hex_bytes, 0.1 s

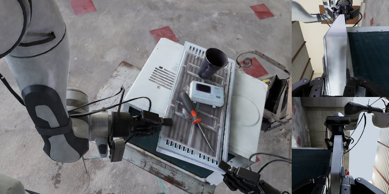R 317 680 199, -84 -10 53, 9 -100 -3, 21. L 156 667 316, 100 5 8, -5 100 -1, 36. Camera 1007, 12 85 52, 99 -14 0

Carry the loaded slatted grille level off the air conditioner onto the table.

80181A80181C8057DEFFE8017F27FE8237FC80CFFF
